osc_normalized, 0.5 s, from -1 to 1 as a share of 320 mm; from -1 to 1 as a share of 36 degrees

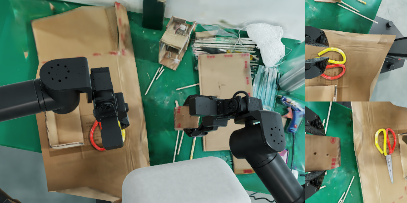R 327 -47 110, -1 54 -84, 100 9 4, 71. L 267 157 175, -25 -6 -97, -28 96 1, 20. Camera 148 39 1146, 21 2 -98, 10 -100 0

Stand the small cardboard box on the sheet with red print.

[0.217, -0.241, -0.072, -0.009, -0.014, 0.093, -0.46, 0.000, 0.000, 0.000, 0.000, 0.000, 0.000, 0.57]
